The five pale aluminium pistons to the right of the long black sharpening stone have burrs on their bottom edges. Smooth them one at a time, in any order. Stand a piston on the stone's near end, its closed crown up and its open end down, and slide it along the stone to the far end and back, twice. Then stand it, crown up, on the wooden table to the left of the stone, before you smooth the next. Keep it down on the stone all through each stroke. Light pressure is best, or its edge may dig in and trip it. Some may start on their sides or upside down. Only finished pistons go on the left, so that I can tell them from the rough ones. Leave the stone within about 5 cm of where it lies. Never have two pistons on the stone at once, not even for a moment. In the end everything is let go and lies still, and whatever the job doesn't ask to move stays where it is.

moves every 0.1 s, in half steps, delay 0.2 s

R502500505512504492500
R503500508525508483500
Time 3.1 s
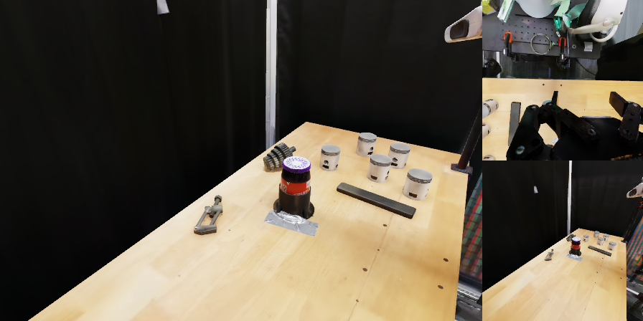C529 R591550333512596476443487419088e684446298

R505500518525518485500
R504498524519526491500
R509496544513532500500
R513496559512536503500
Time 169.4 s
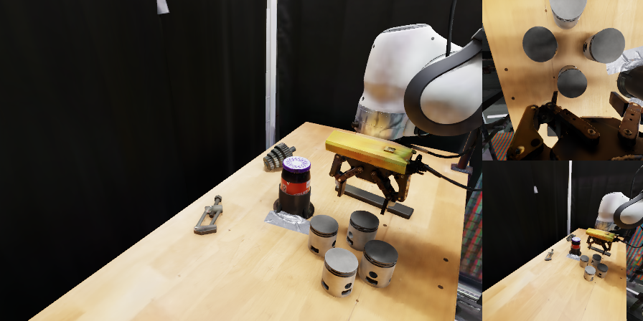C529 R562595374498600499426499567088e637454324

R547500576501496494500
R545502584501496494500
R532502565500496496500
R530506569500496496500
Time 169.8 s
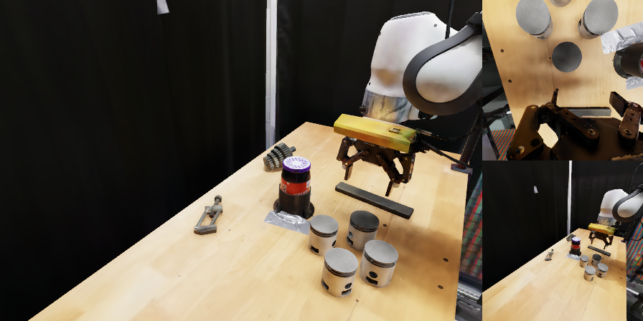C529 R568592384498600500427499568088e640453327

R528510574498496495500
R532512585498496495500
R534514595498498495500
R534514599498498495500
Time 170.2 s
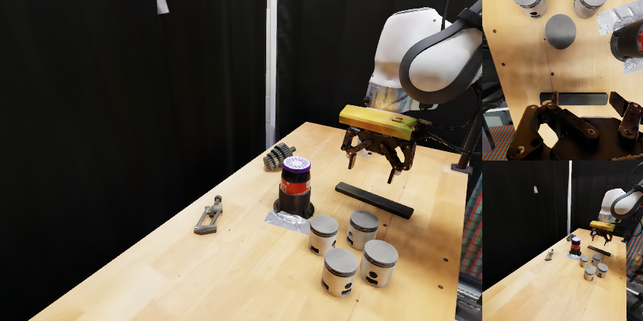C529 R574591395498600501427498568088e641453329

R534514599498498495500
R532514598497496497500
R532514598497496497500
R532516598497496497500
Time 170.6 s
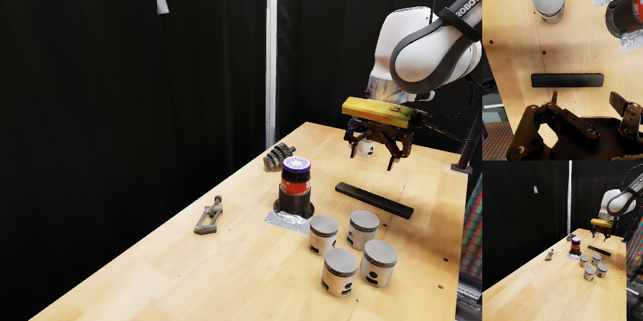C529 R580591408499600501427498569088e640455334

R521516569497496497500
R519516570497496497500
R520516573495496496500
R527514585495498496500
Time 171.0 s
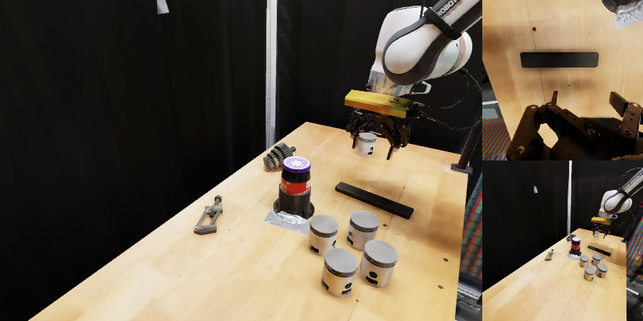C529 R585591421498600501427498569088e639458339

R533514596497498497500
R535514602
R533516601498496495500
R531516600498496495500
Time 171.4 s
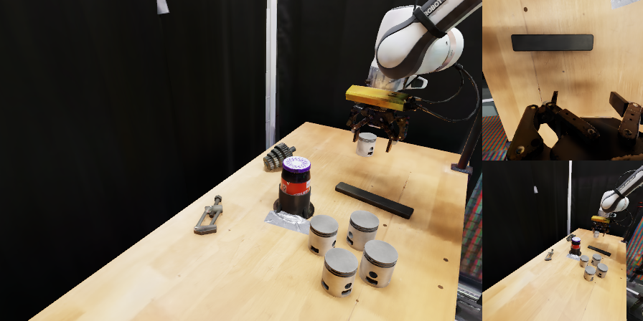C529 R590591432498600501428498569088e638461344

R530518599497496497500
R530518599497496497500
R520518573497496497500
R519518575497496497500
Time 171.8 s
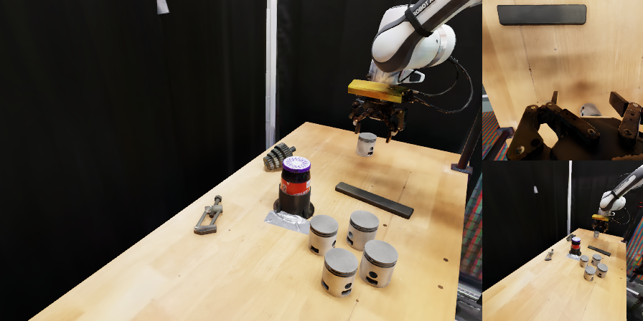C529 R596591446499600501428498569088e637465350

R515518573495496496500
R516516575497496497500
R516516567497496497500
R513518559496496498500
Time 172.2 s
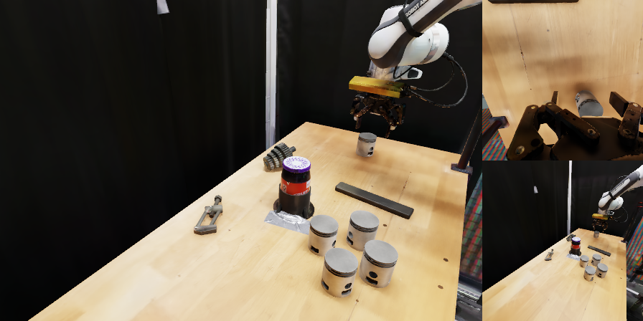C529 R600591456499600501428499570088e637470356

R509518548496496498500
R505518542496496498500
R503516537497494497500
R499516530497494497500
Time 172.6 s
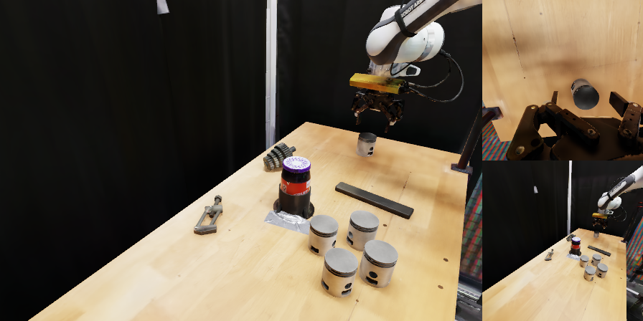C529 R604591464499600501429499570088e637474360

R499516526496494498500
R498516523496496498500
R501516522
R501516522
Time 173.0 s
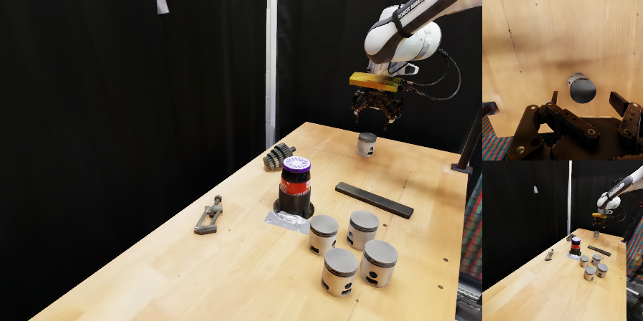C529 R605591468500600501428499570088e637477363

R497516516496496498500
R495516511496494498500
R491516505496494498500
R490516502496494498500
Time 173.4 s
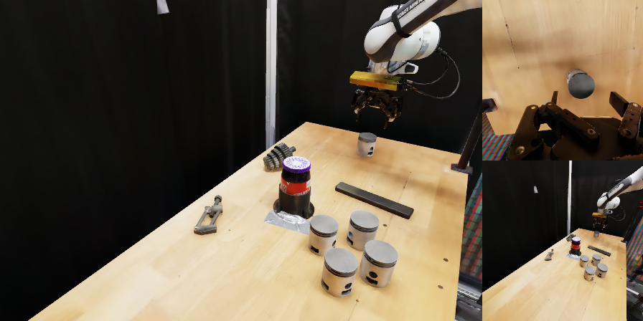C529 R606591471500600501429499570088e637478364

R491516500496496498500
R491516500496496498500
R493514501
R495510502
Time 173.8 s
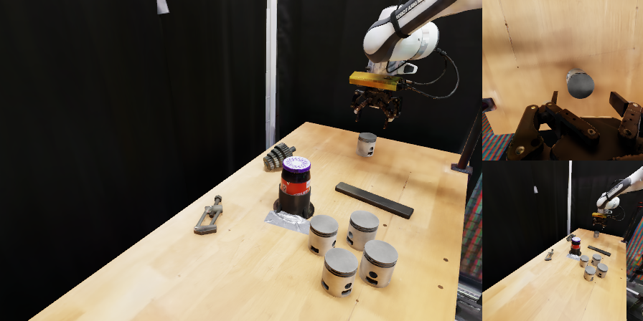C529 R606592471500600500428500570088e637479365

R497506501
hold
hold
R501496498
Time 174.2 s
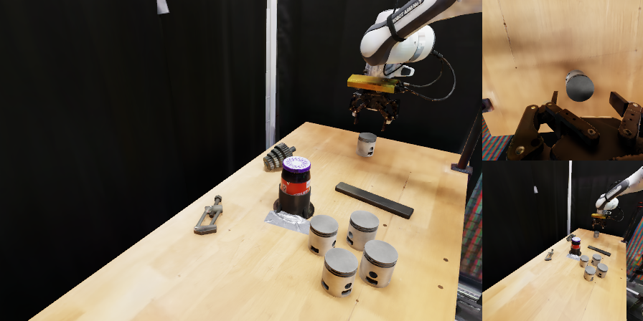C529 R605594472500600499427501569088e636481366

R503496499
R503496497
R503496497
R502498496
R502498496
R500498496
R500498496
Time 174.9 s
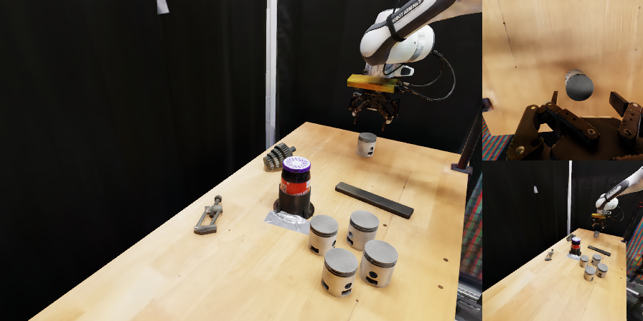C529 R605593472500600499427501569088e636481366

R500498496
R502498496
R502498496
R502498496
R502498496
R502498496
R502498496
R502506496
R502514496
R501534498
R500548500
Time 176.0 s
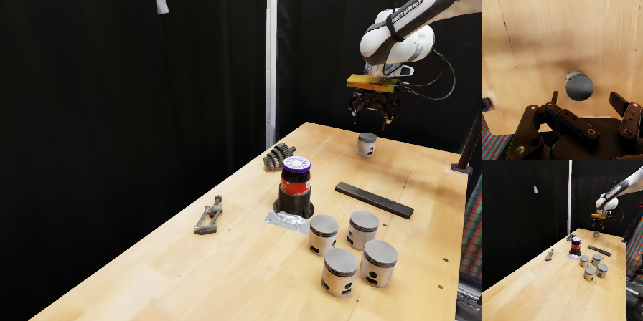C529 R605593472501600499427501569088e636481366

R498546504
R495552511
R493552515
R493550516506498501500
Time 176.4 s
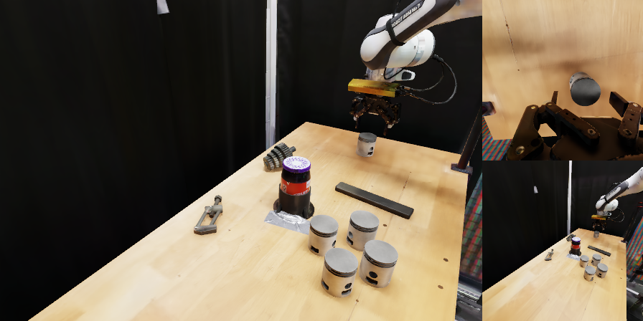C529 R606597470501600497428503569088e635482366

R492544518506498501500
R492538518505498502500
R492536518505498502500
R492534518505498502500
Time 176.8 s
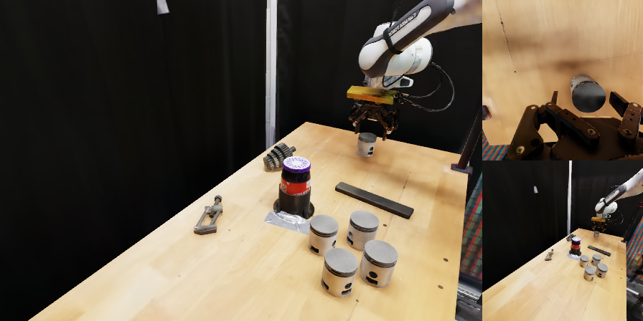C529 R606602469501600497428503569088e635484367

R494534519505498502500
R494532519505498502500
R494530519505498502500
R494526519505498502488
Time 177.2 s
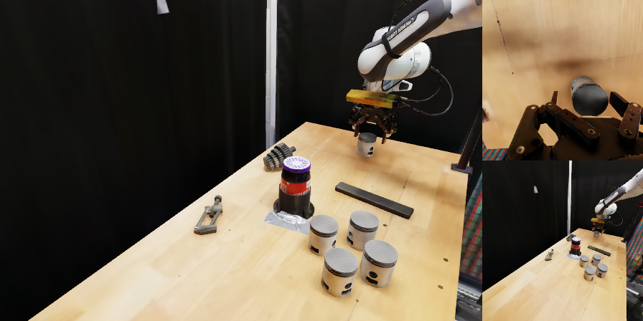C529 R606605469501600497428503569088e634485368

R494522519505498502488
R494518519505498502490
R494518519
R494516517
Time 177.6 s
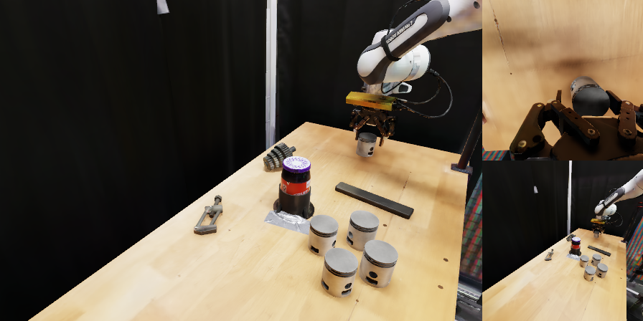C529 R606606469501600498428503569076e634486368

R496512514
R497506512
R496500509
R497496507
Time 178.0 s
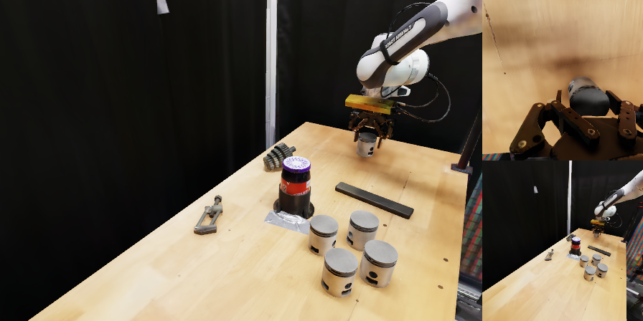C529 R606608471501600500427501569076e634487369

R497496503
R498498499498500499460
R500500496498500499460
R502500495498500499460
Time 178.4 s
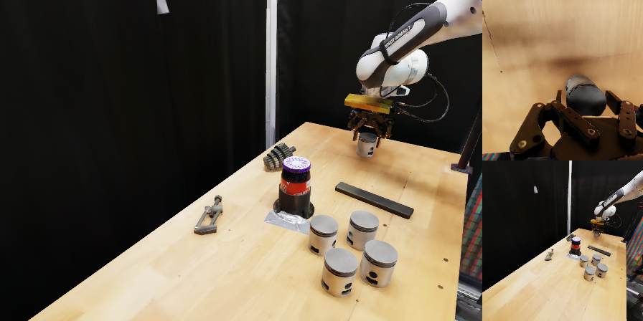C529 R605608472500600500427500569075e634488369

R502500495498500499460
R502500495498500499460
R502500495498500499460
R502500495498500499460
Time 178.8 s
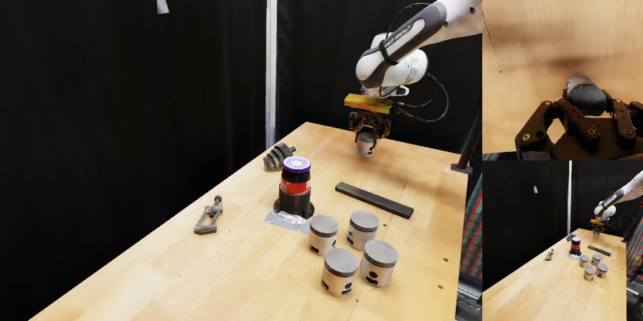C529 R605608472500600501427500569058e634488370

R502500495
R502500495
R502500495
R502500495
R502500496
R502500496
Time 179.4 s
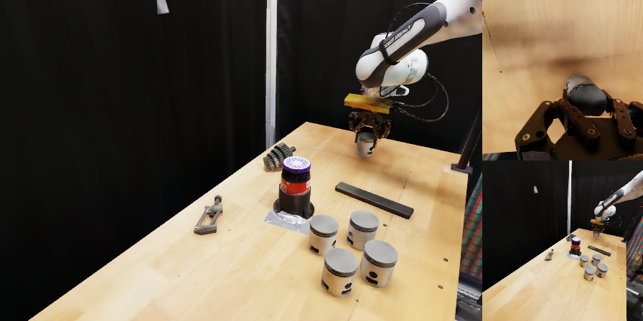C529 R605608472500600500427500569058e634488370

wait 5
R501490489
R500480480
R496456452
R491430428
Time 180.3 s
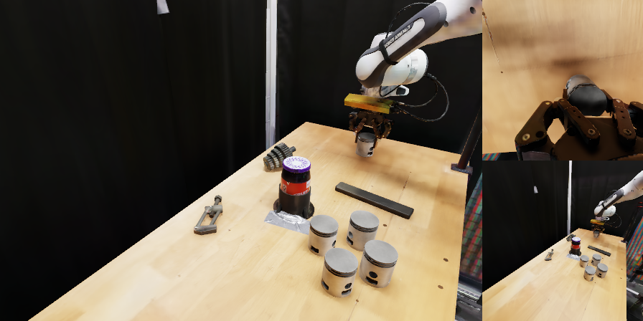C529 R605608472500600500427501569058e634488369

R488424406
R488424396
R492432393506502501490
R494450394509504500490
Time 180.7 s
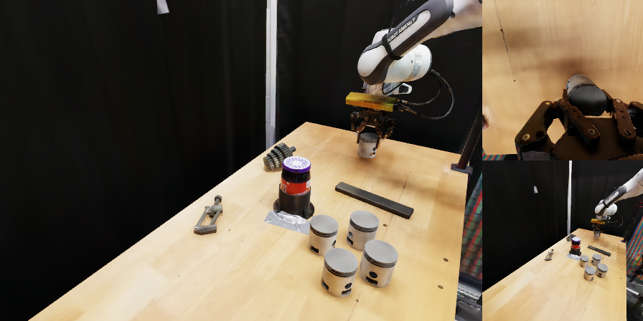C529 R603604463500600497426503568058e634482365

R497462395509504500490
R496470397509504500490
R499474429511504501490
R498472431513504501490
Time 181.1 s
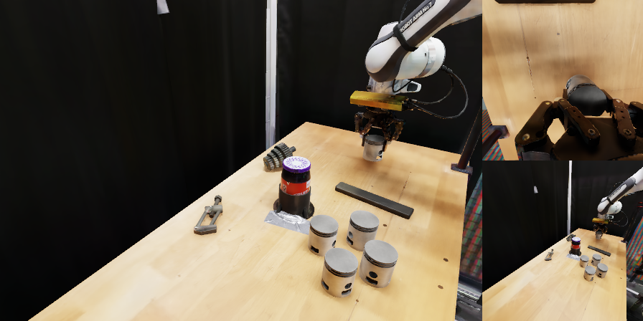C529 R601600447501600495426504567058e635472356

R497472430513504501490
R495470419512504503490
R491470410512504503490
R489468405512504503490
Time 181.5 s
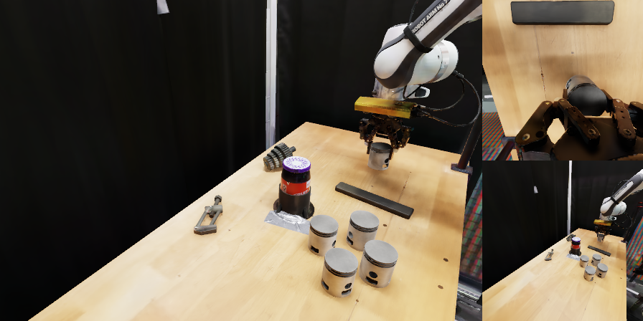C529 R600601434502600495426505567058e636465349

R489468405512504503490
R492468435512504503490
R493468438511504505490
R492470435511504505490
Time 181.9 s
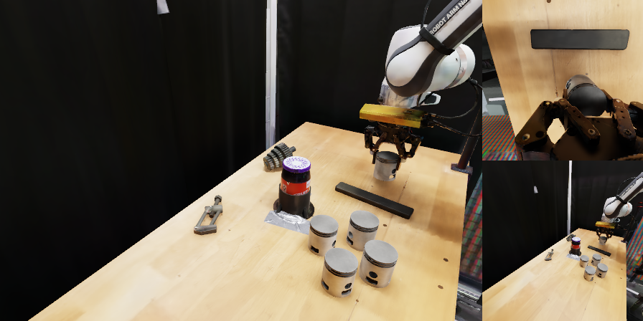C529 R598601421502600495426505567058e638461343

R490470425511504505490
R490472445511502505490
R486472439513502506490
R486472439513504506490
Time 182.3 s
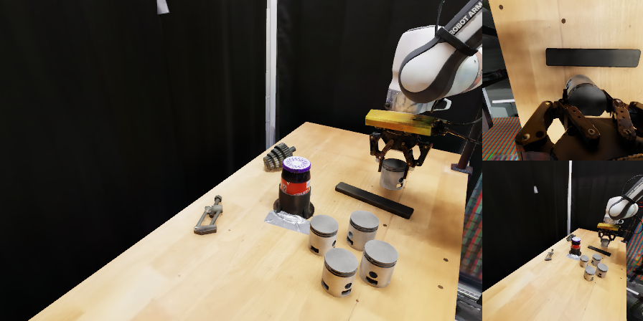C529 R598600409503600494426506567058e641457338

R486474439513504506490
R486482445510504507490
R487488457510504507490
R487492470512504508490
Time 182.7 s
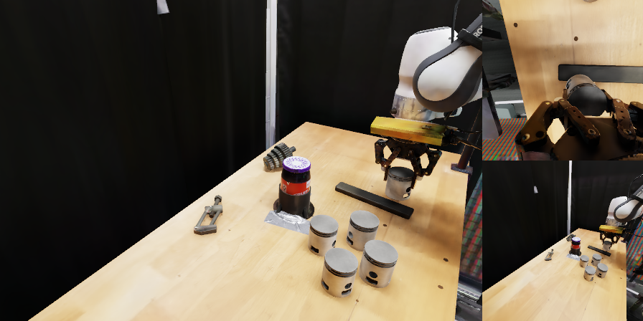C529 R597600399504600495426506567058e643454333

R487490485512504508490
R485494495512504508490
R484494501509504509490
R484494506509504509490
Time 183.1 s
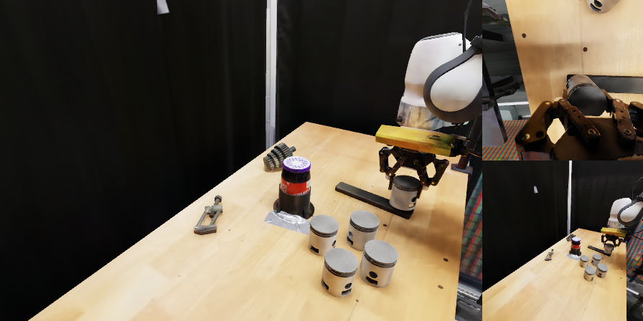C529 R597603392504600495426506567058e644453331

R484498510509504509490
R483502514509504509490
R482502516509504509490
R482504516509504509490
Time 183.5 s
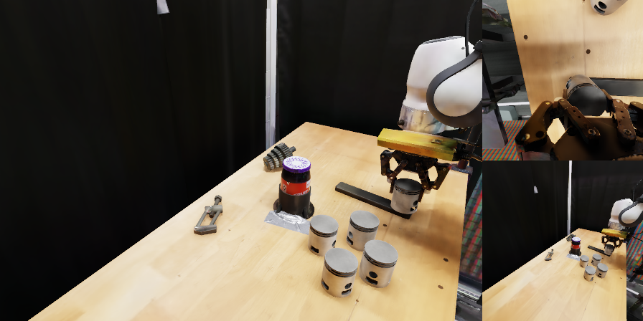C529 R597604391504600496426506567058e643453331

R483504519509504509490
R483506519510502507490
R483506519510502507490
R483506519510502507490
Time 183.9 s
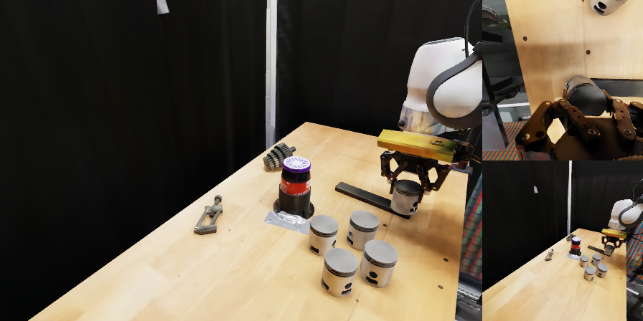C529 R597604391503600496427506568058e643453331

R483506519510502507490
R483506519510502507490
R483506519510502507490
R483506519510502507490
R483506519510502507490
R483506519510502507490
R487506514507502503490
R491504511504502500490
R481502518
R472498527505502502490
R466496531507502503490
R461496537508502506490
R454496543508502506490
R451500546510502507490
R450498547510502507490
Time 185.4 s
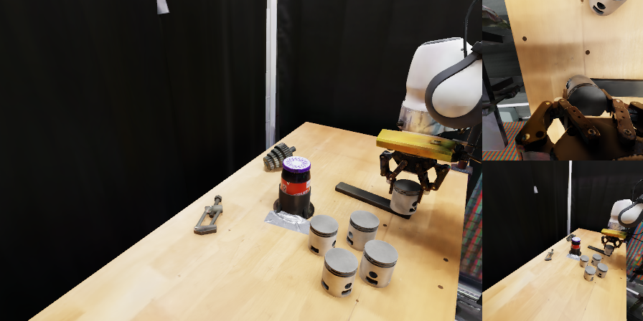C529 R596604391504600495427506568058e643454331

R452500546508502506490
R451500550510502507490
R450500552508502506490
R450504552510502507490
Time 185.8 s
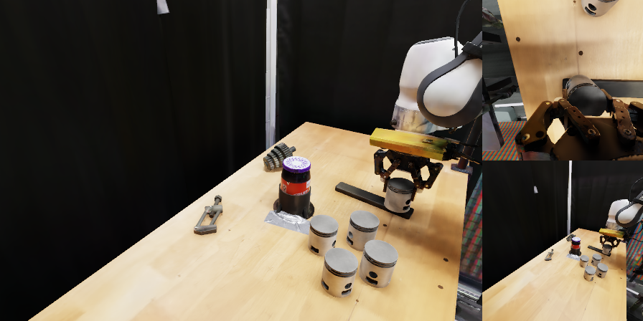C529 R593604393504600496427505568058e641455332

R451506550507502508490
R451510550507502508490
R446508557510502507490
R441506561510500507490
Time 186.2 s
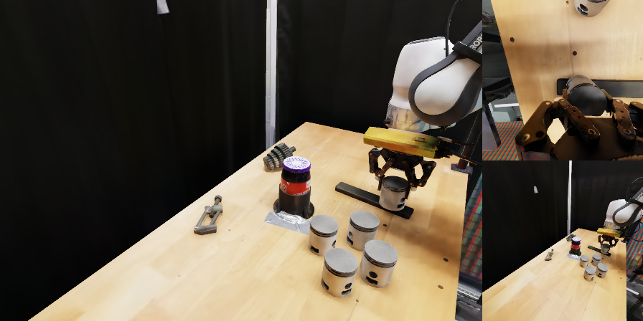C529 R591604395504600495427506568058e639456333

R435504565512500508490
R439504562510502507490e466528522
R434504569512502508490
R438508564510502507490
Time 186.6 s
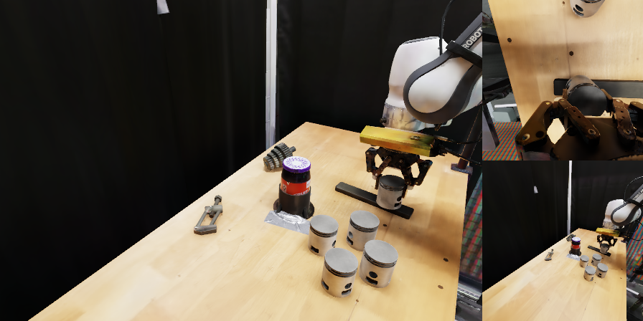C529 R589604397504600495427506568058e638456334

R447510559510502507490e468528523
R440510565510502507490
R442508564510502507490
R444510560510502507490e468530523
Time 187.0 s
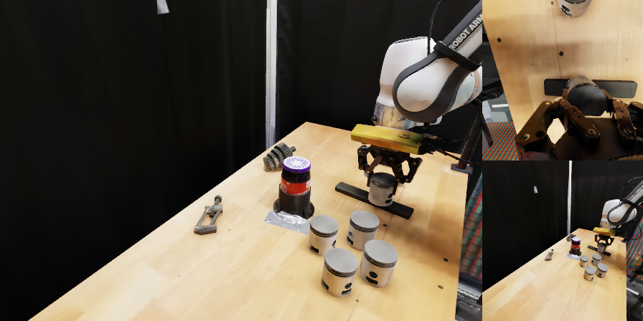C529 R586604400503600496427506568058e636458335

R437508566510502507490
R438512564510502507490
R441506561509502509490e469530521
R435504565509502509490
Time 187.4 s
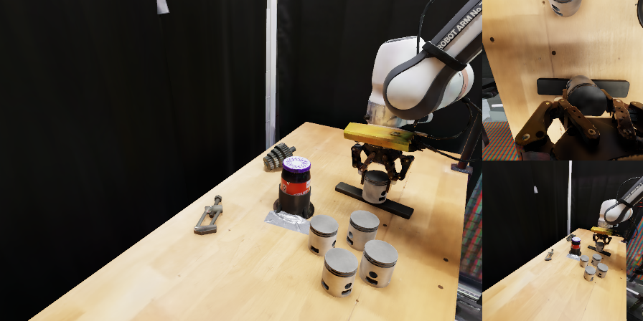C529 R583604402504600495427506568058e634460337

R438504564510500507490
R443508558510500507490
R440504560510500507490e470530522
R434504567510500507490
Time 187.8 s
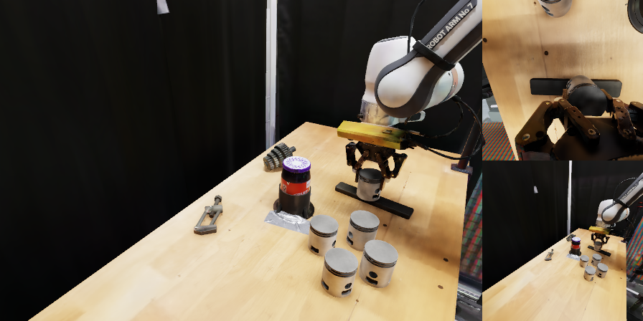C529 R581604405504600495427506568058e632462338

R440506560508500506490
R445510554508502506490
R447512553507502508490
R446506550507502508490
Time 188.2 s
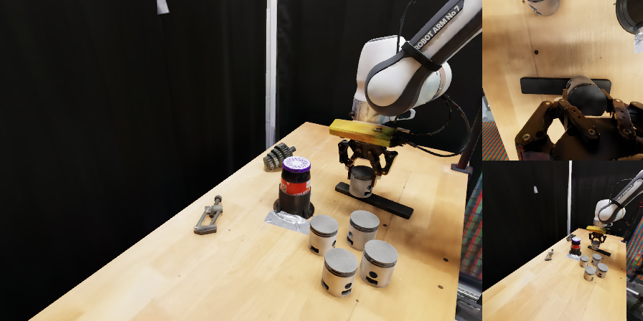C529 R577604409504600496427505568058e630464339

R443502553509502509490
R441498557509502509490
R442500555509502509490
R449502549509502509490
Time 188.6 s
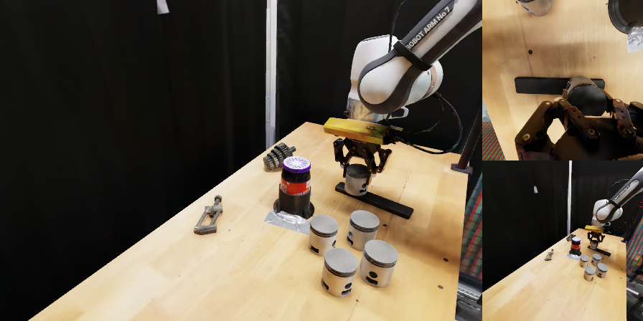C529 R574604412504600496427506568058e628466341

R457500542508502506490
R480504520506502505490
R499506502506502505490
R523510480505502504490
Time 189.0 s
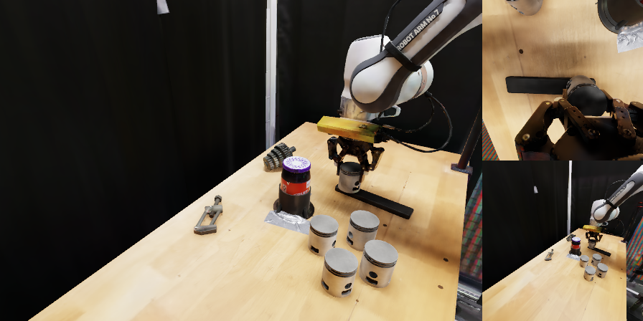C529 R571604415503600496427505568058e627467342

R544510461
R553510452502502501490
R561508444
R562500440
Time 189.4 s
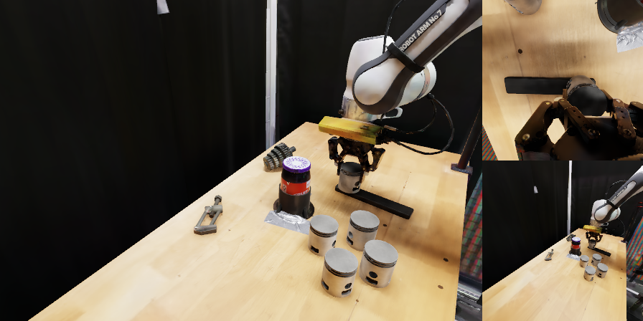C529 R572605414502600498427503568058e627466341

R560500440495500496490
R560498441
R558502445
R556504449
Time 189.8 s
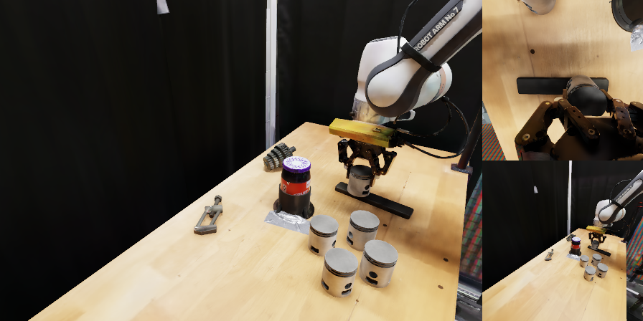C529 R577605409502600497428503569058e630463339

R557504451
R557506451
R560502450
R560500450
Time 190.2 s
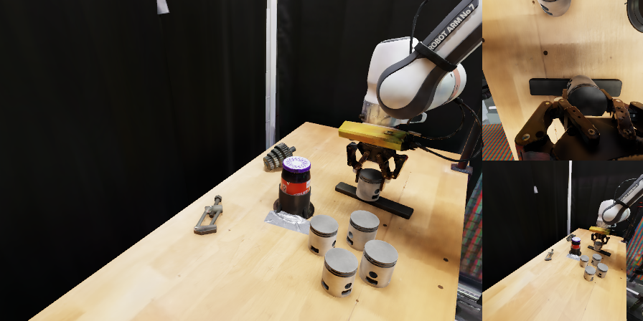C529 R581605405502600496428504569058e633461338

R563502449
R560506450e530474477
R566504447
R567498445
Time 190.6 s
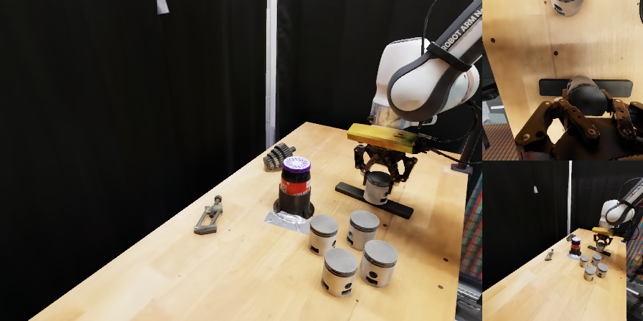C529 R585605401502600496427505569058e635459336

R566494447
R563498449
R556500455
R545504463
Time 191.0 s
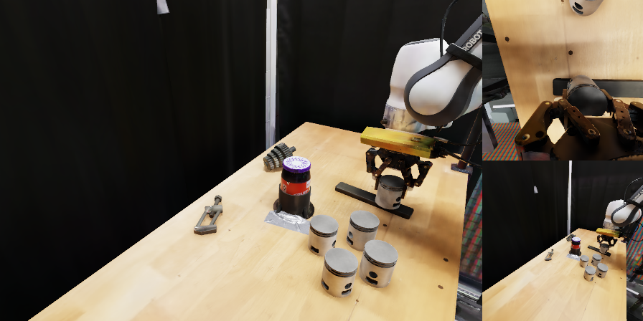C529 R591605396503600496427505568058e639456334

R539502467
R537500471
R537500471
R537502471
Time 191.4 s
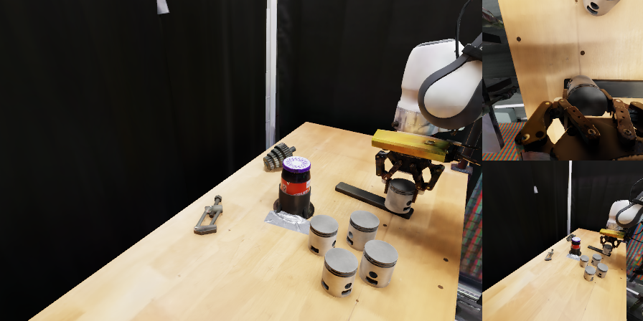C529 R595605392503600495427505568058e641454332

R537502473
R537500473e524486487
R536500475
R532502477
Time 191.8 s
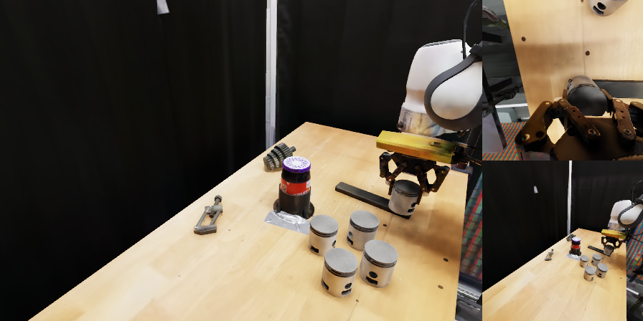C529 R596605391503600495427505568058e643454332

R528500482
R524502487
R500500500500500500490
hold
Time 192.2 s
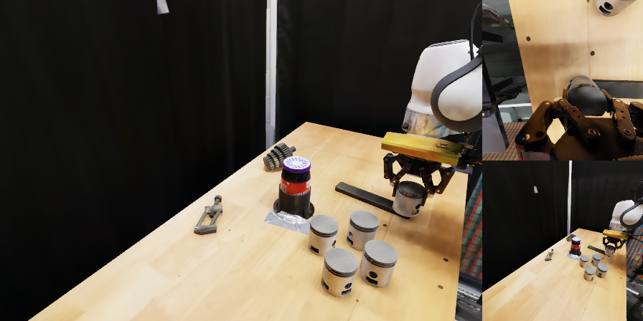C529 R598605389503600496426505567058e644453331

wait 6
R495504506502502501490
R492508514504504500490
R484508521
R474508528505504502490
R469508534507504503490
R463506538509502504490
R459504543511502505490
R452502548510502507490
